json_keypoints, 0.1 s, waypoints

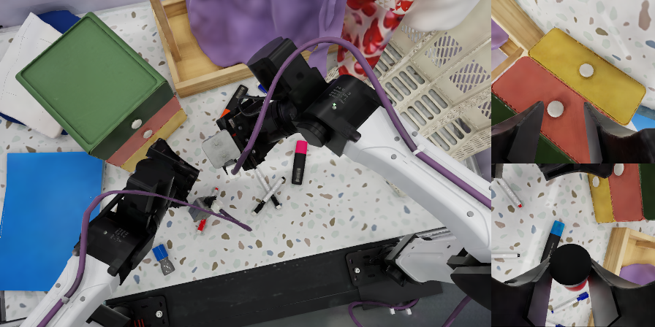R 305 -11 188, 2 73 -68, 87 32 37, 39. L 321 141 116, 62 -23 -75, -51 60 -61, 46. Camera 147 -4 758, 18 -3 -98, -21 -98 0
{"right": {"points": [303.1, -98.7, 270.4, 279.4, -20.7, 177.6, 331.0, -1.6, 199.2]}, "left": {"points": [245.9, 168.6, 205.2, 303.9, 160.7, 95.4, 337.5, 120.8, 135.8]}}

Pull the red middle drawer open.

{"right": {"points": [293.4, -118.0, 290.9, 298.6, -44.5, 195.7, 315.3, -37.4, 204.2]}, "left": {"points": [265.0, 168.1, 202.2, 324.7, 164.7, 93.2, 355.4, 121.2, 130.8]}}
